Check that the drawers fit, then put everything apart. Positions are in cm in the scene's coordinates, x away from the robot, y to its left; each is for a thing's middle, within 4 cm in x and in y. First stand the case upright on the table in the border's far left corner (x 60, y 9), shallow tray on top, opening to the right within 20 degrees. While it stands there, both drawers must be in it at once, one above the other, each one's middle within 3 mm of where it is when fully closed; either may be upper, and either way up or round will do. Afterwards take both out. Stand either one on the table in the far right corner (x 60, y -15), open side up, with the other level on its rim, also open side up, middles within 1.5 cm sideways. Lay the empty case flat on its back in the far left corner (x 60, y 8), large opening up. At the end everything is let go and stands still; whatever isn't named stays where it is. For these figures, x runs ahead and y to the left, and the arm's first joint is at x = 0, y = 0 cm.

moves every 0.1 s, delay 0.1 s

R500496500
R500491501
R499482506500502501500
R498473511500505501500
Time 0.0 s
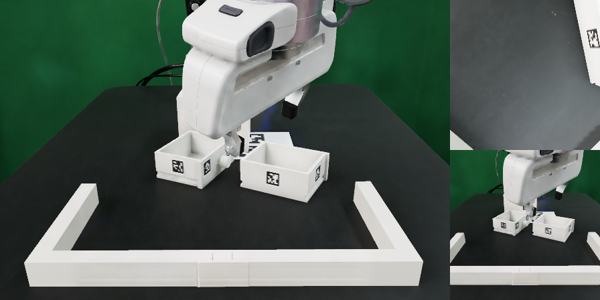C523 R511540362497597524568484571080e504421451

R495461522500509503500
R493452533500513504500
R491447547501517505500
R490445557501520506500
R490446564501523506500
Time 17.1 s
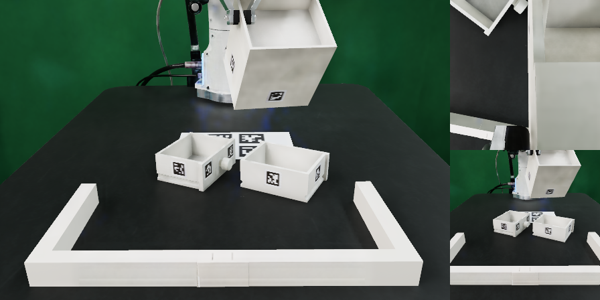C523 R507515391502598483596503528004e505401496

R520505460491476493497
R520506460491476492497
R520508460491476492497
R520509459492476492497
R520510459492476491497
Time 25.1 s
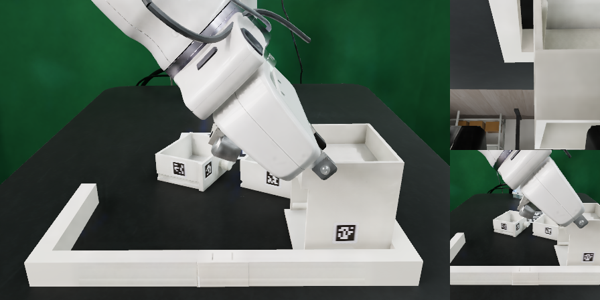C523 R523539345569573495506501600039e496430443

R489484506503519509500
R493487506504522511500
R496490507505524512500
R498491506505524512500
R499491506506524512500
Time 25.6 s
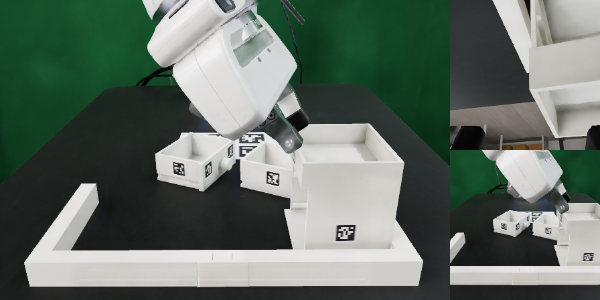C523 R518534346553582479536500593039e500423449

R498492505506524511500
R496493505507524511500
R495494504507524511500
R494495504508523512500
R495496504509523512500
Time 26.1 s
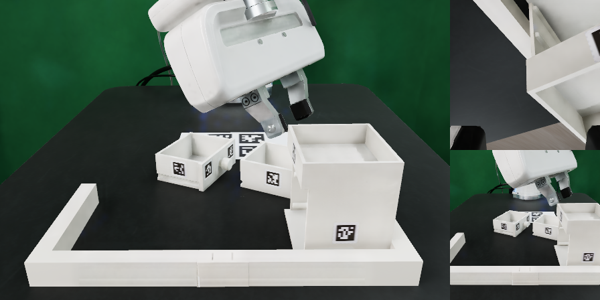C523 R516533348537589472561499579039e506419453

R496496504509523511500
R496496503509523510500
R496496502509523510500
R495497502510523509500
R495497502510523509500
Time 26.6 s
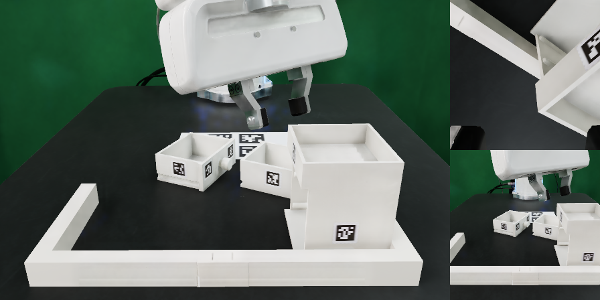C523 R514532350519595475583498556039e512418456

R496498502511522508500
R496499502512522507500
R496499501512522507500
R495500499513522507500
R495500496513522506500
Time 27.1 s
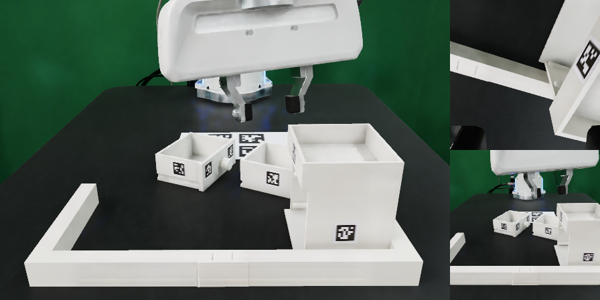C523 R512532354507599487597496525039e517417457

R495501493513523506500
R494502490513523506500
R494505489513522507500
R494506489513522507500
R494507489513522506500
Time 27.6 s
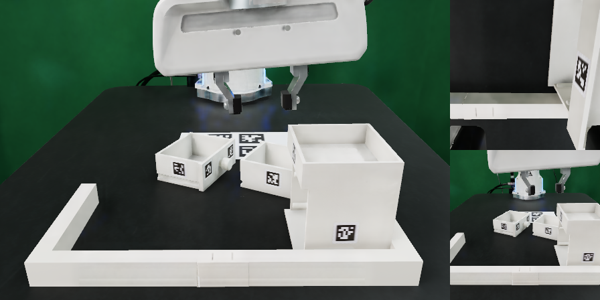C523 R510533356506600502600494494039e519419456

R494507489513522505500
R494507489513522504500
R494507489513522503500
R495508489513523501500
R495509488513524499500
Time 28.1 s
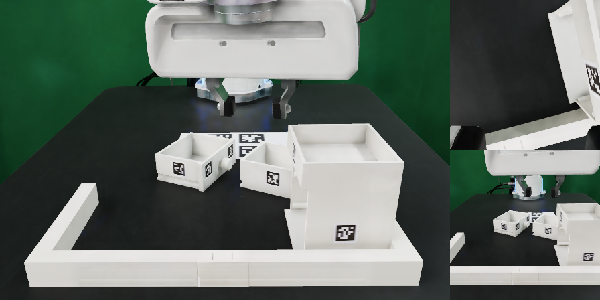C523 R508534358508598515595497468039e520422452

R494510488512524498500
R493510488512524497500
R494511488511524497500
R495511489511524496500
R496512489511523495500
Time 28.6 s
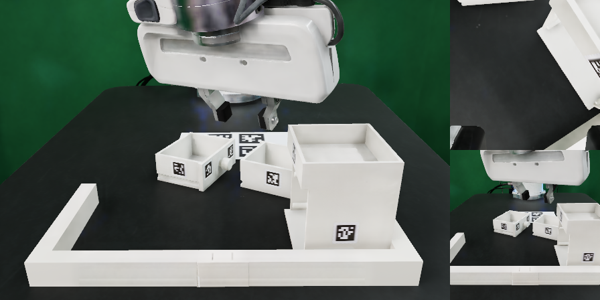C523 R506537359522594525580497440039e518426447

R496512490511523494500
R496513490510523493500
R496513490510524493500
R497514490509524492500
R497514491509523492500
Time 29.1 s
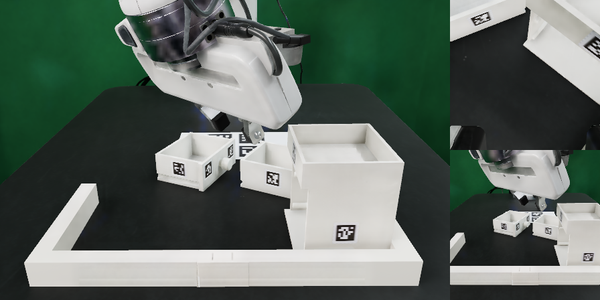C523 R504540360542587524554497416039e513430443

R497515491508523491500
R497516492508523491500
R497518493507523490500
R497519495507523490500
R498515497506516493500
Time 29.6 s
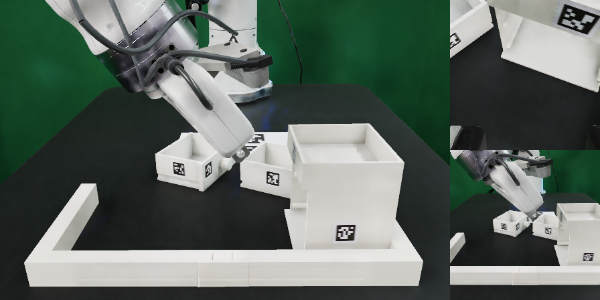C523 R502545359558580515529497404039e509432441

R499514498505514493500
R500512497504513494500
R501512497504513494500
R500511497503510496500
R499512497503510496500
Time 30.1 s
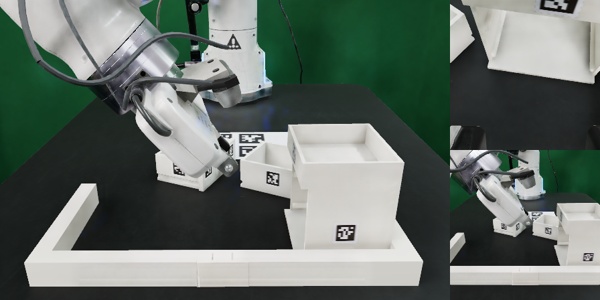C523 R501548360567574507513498401039e506433440

R499513496503511496500
R499512496502509497500
R499512496502508497500
R499511496502506498500
R500509496502504499500
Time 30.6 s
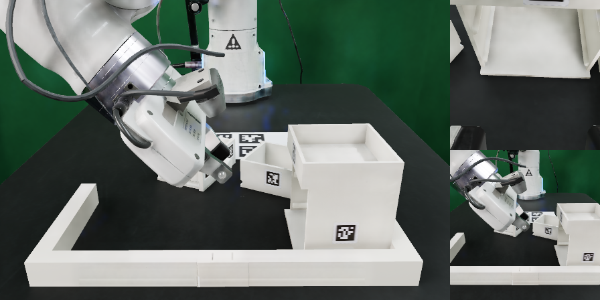C523 R501550360572570500502498400039e504433440

R500508495502503500500
R501507495
R501507495
R501506495
R501506495
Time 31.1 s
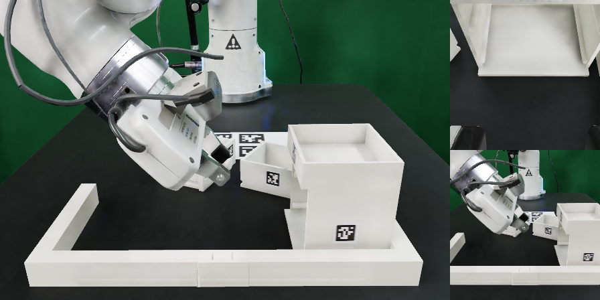C523 R501550360572569499500499400039e504434440

R500505495
R499503495
R499501495
R499500496
R500499497
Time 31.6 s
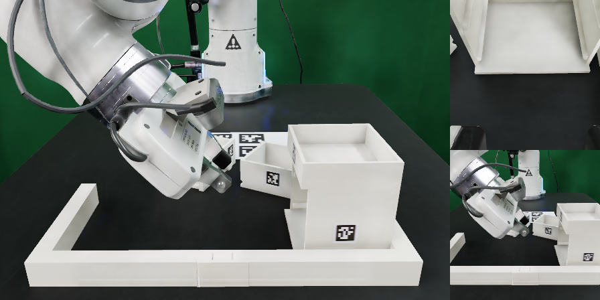C523 R501552359572570499499500400039e504435439

hold
hold
hold
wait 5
R500498502500498500500
R500496503500496500500
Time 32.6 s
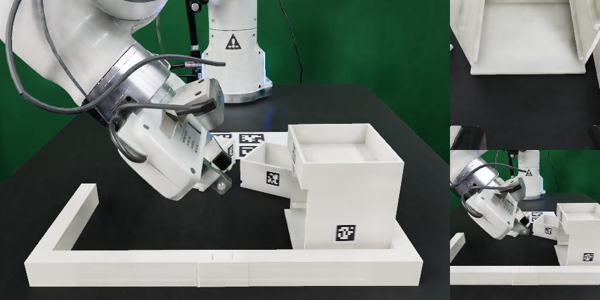C523 R501552359572569500499500400039e504435439

R501492505500491500500
R502489507500487501500
R501484511499481501500
R501480513499476502500
R502476515499473502500
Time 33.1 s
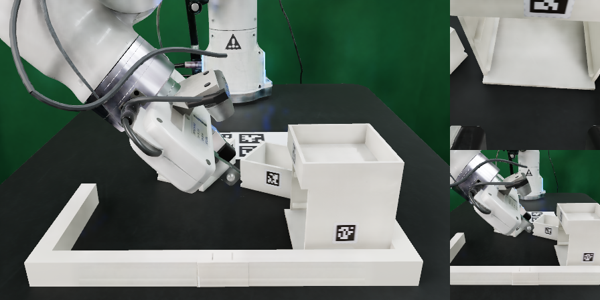C523 R503548361573568510513501401039e504435439

R502473516498472502500
R502472517498471502500
R503472517498470502500
R504475517498470502500
R506477516498470502500
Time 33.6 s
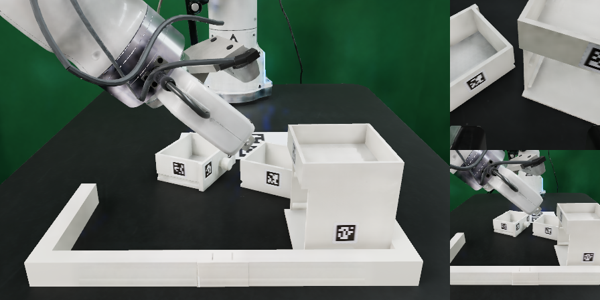C523 R505539366565568535547500412039e505434439

R506480516498470503500
R506482517498470503500
R506483517498469502500
R506483516498469502500
R505483516498469502500
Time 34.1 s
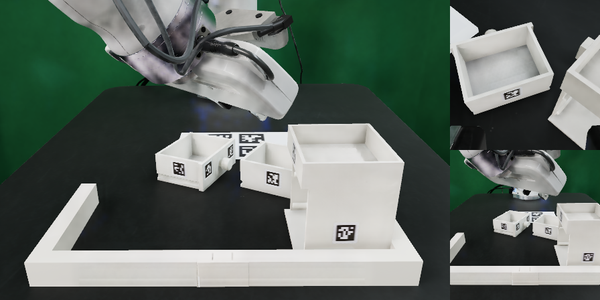C523 R507535371551568552572500430039e507434440

R505483515498470502500
R504483515499470502500
R504484515499469502500
R504485515499469501500
R504486515498469501500
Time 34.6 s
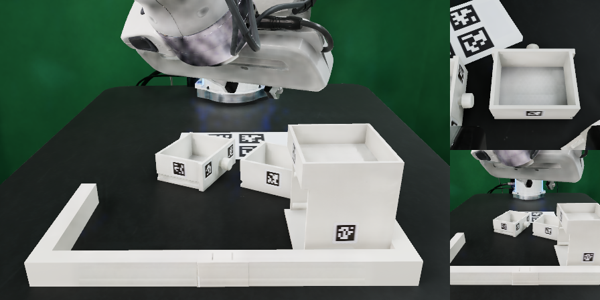C523 R509531375530568566591500459039e510433440

R504486515498469501500
R504485516498469501500
R504486517499470501500
R504486518499470501500
R504488520499470501500
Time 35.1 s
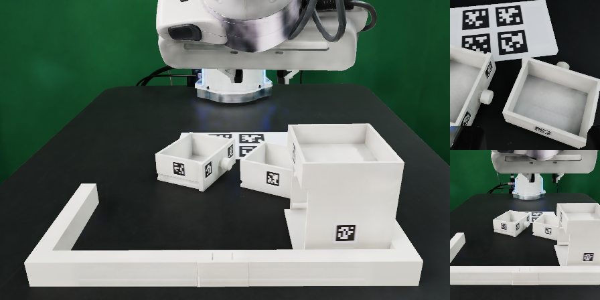C523 R512528378506569572600500492039e515431442

R504489521499469500500
R504490521499469500500
R504492520498469500500
R503493520498469500500
R503493520498469500500
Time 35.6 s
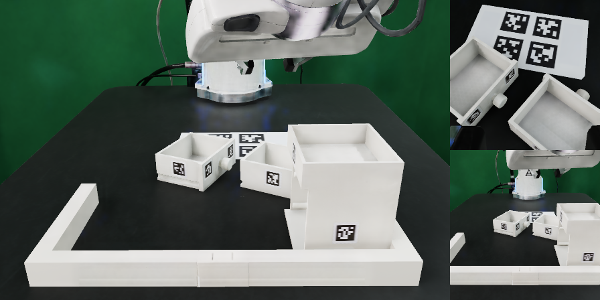C523 R514527382481568571597500525039e519428446

R503493521498469499500
R503494521498468499500
R503495521498468499500
R503495521499468499500
R503496521499468499500
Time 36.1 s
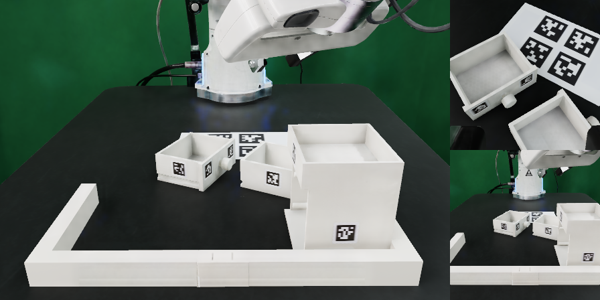C523 R516527387457569559581500559039e523422453

R503496520499468499500
R503497520499468499500
R503497520499468499500
R504498520499467499500
R504499520499467499500
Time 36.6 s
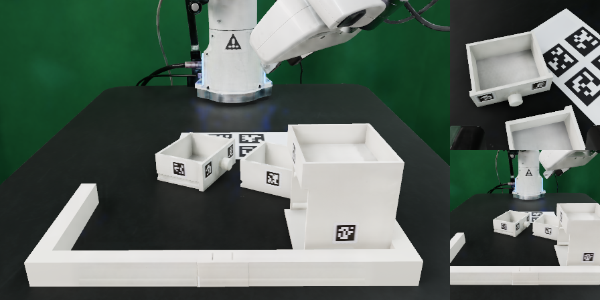C523 R518528390441568543559500581039e524418459

R505500520499467499500
R505500520500467498500
R505501520500468498500
R505501520500468498500
R505502521500467499500
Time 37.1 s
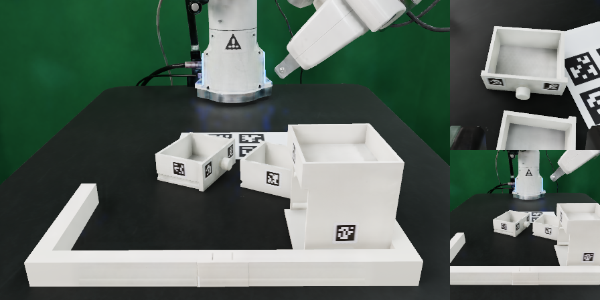C523 R521530394430569520529501596039e524413466

R506502521501467499500
R507503521501467499500
R507504521501467498500
R507505521501467498500
R507506522502467499500
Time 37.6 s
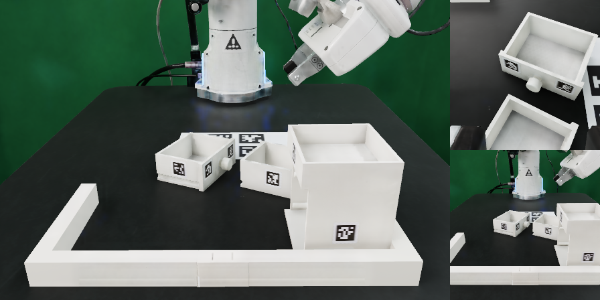C523 R523534398428569492491501600039e522410471

R508506522502467499500
R509507522502467499500
R510508523502467499500
R510509523502468499500
R511511524501469499500
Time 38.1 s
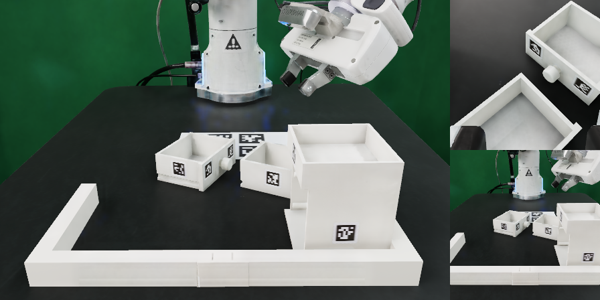C523 R525539401433568470459500591039e521408474

R511513524501469498500
R511516525501469498500
R511517525501470498500
R507513522502478499500
R506513520502481499500
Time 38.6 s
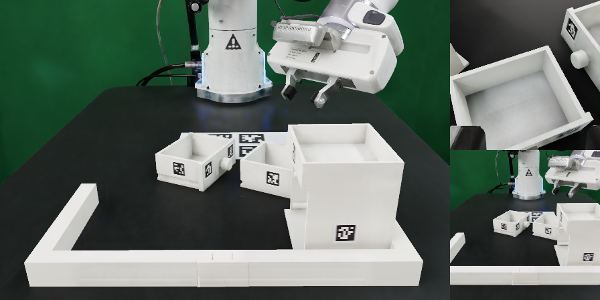C523 R528545405447568450432501573039e521408474

R506513518502482499500
R506514517502482499500
R504514517503485499500
R504513517503487499500
R504513516503488499500
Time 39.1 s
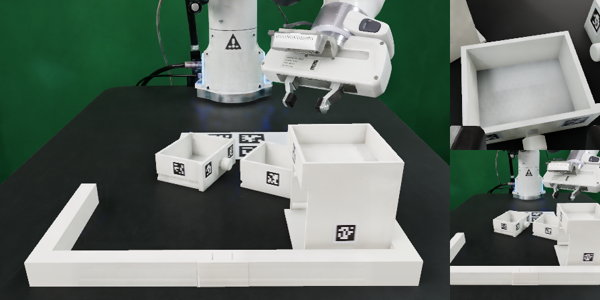C523 R530548407456568441421501561039e521409473

R504513516503487499500
R503511516503489499500
R502511516503490499500
R502510516503490500500
R501508515503492499500
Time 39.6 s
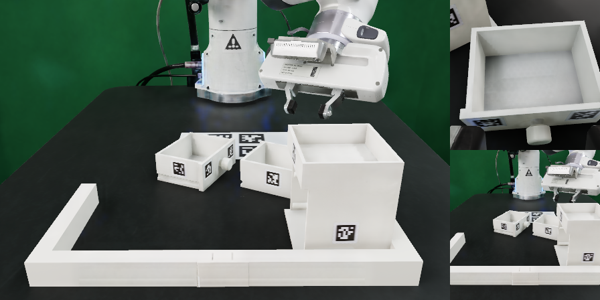C523 R531551408461567437415501553039e522409472

R501506515503494499500
R501505515503495499500
R501504514503495499500
R501504514503495499500
R500503512502496500500
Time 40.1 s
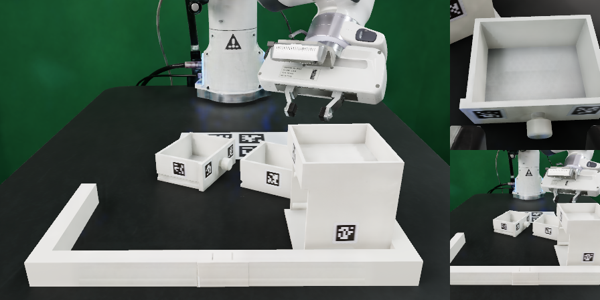C523 R531553410464569437413500550039e523410471

R499500508
R500498504
R502497502
R502496500
R501496500
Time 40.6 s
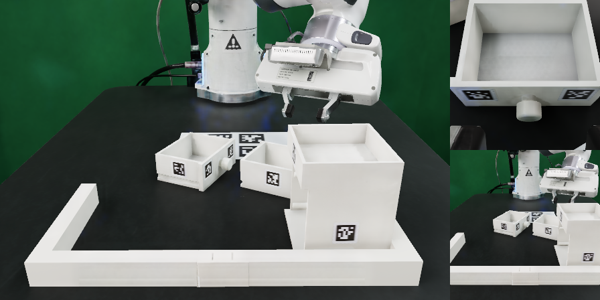C523 R531553412465569437412499548039e523410472

R500496499
R499497499
R499497500
hold
hold
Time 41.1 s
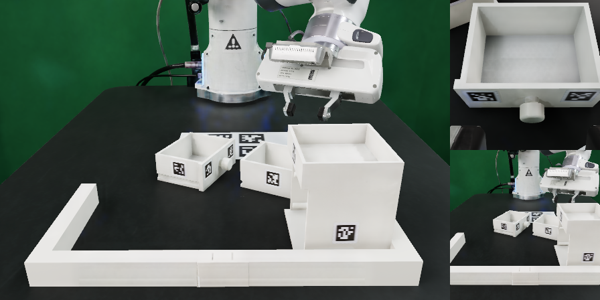C523 R531552411465569437412500548039e523409472

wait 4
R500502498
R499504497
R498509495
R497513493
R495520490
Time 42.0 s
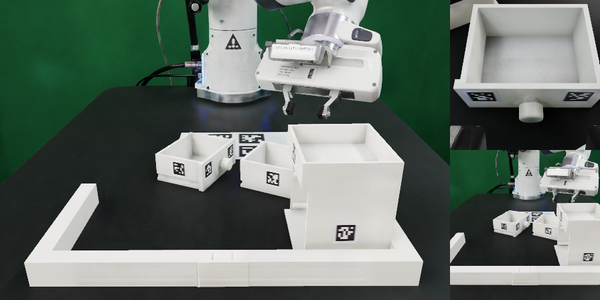C523 R531552411466569436412500547039e523410471

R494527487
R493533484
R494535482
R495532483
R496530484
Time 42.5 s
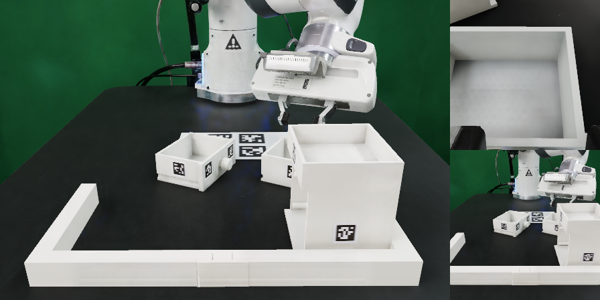C523 R529558409466569436412500547039e525412467

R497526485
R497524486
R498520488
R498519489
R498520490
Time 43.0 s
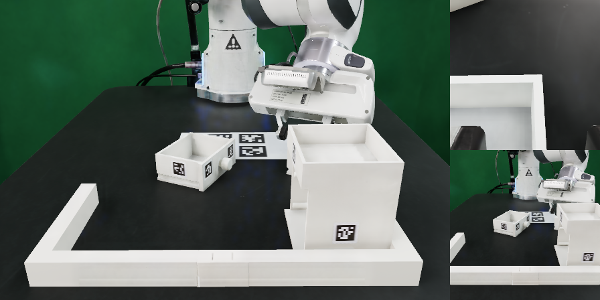C523 R528562407466569436412500547039e527416463

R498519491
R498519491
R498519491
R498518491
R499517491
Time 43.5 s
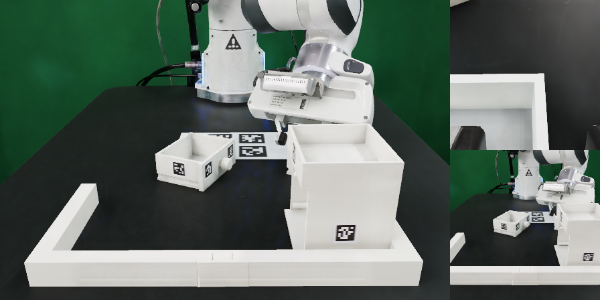C523 R528564407466569436412500547039e528417461

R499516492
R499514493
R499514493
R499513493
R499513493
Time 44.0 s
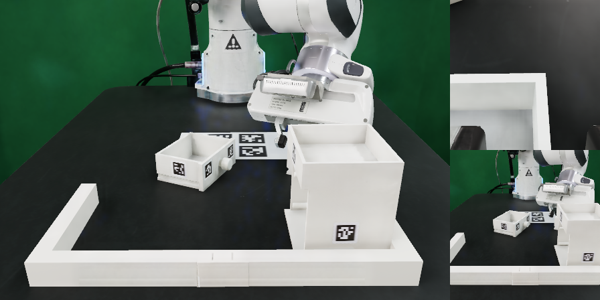C523 R528564406466569436412500547039e528418460

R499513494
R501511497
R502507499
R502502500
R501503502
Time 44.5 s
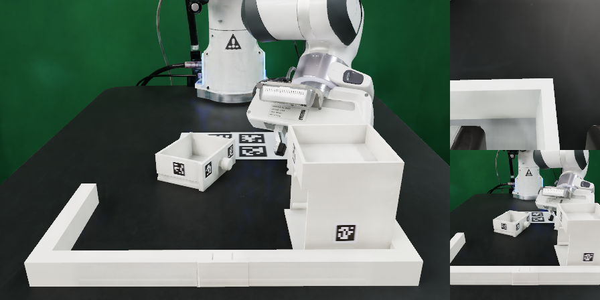C523 R527567404465569436412500548039e529420458

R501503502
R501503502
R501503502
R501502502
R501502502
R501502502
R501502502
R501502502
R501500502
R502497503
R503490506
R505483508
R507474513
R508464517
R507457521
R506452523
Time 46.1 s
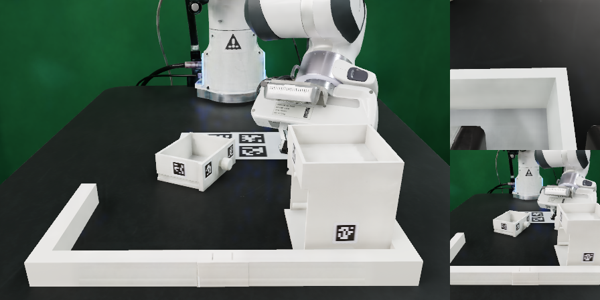C523 R530565405466569436412501547039e528418460

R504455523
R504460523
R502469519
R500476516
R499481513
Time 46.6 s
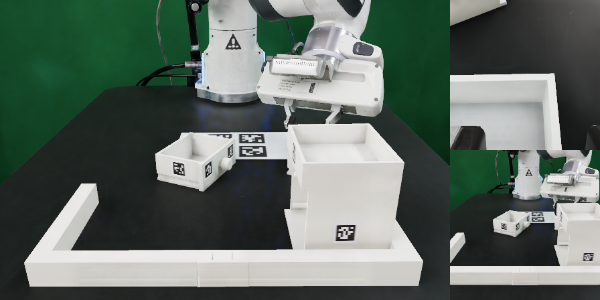C523 R532557409466569435412501547039e525413467

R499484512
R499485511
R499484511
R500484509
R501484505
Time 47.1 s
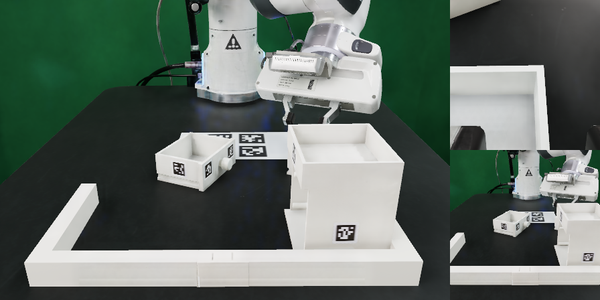C523 R531556412465569437412499548039e524411469

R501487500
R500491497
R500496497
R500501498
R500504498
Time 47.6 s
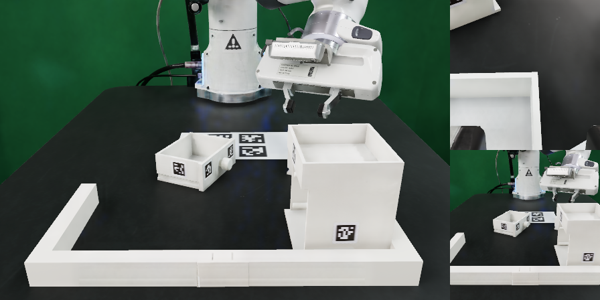C523 R531552412465569436412500548039e522409473

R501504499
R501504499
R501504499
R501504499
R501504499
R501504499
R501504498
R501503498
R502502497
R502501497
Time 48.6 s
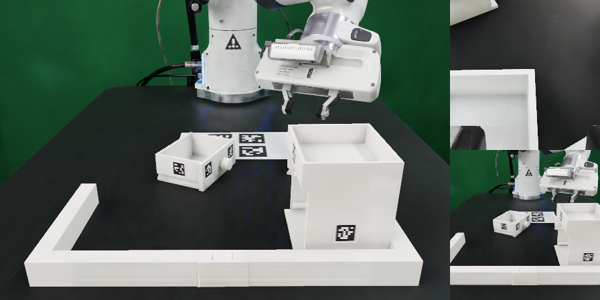C523 R531553412465569437412499548039e522409472

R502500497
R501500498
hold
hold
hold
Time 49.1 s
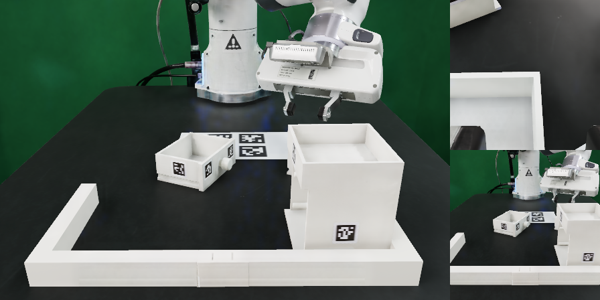C523 R532553412465569437412499548039e523409472

hold
R503500503
R506500505
R515500509500499499500
R521499513
R527499517
R527499518
R523498516
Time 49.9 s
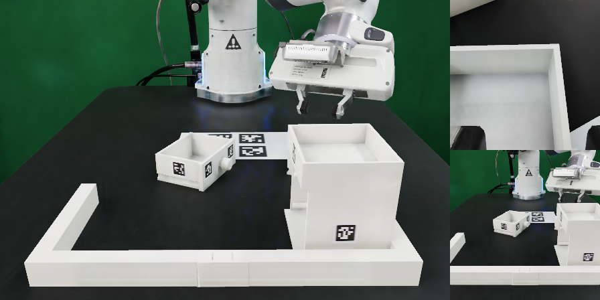C523 R540553416467570437412501548039e525409473

R518498513
R512498510
R509498508
R507499507500498502500
R506499506500498503500
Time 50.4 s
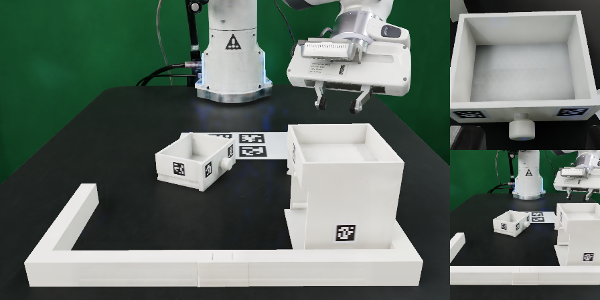C523 R547553420467570437412502547039e527409475

R504499504500498503500
R504498504
R505498504
R505498504
R504498502
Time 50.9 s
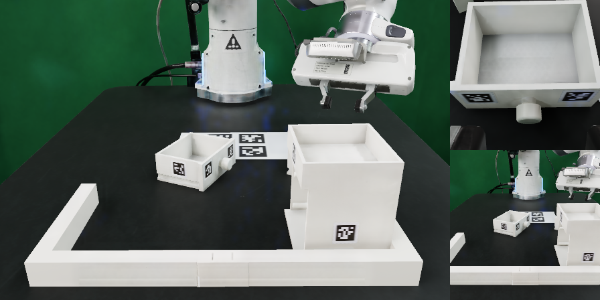C523 R549553422467570437412501547039e528410475

R502498501
R500498499
R499498499
R499498499
R499498499
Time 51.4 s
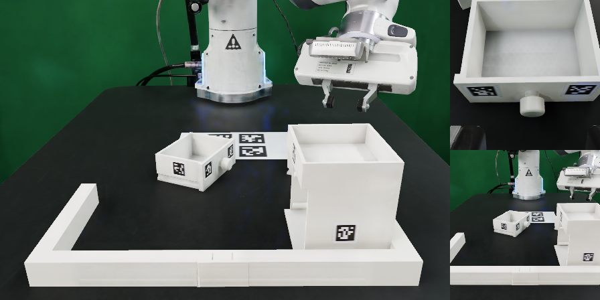C523 R549553422467570437412501547039e528410476

R499498499
hold
hold
hold
R499501499
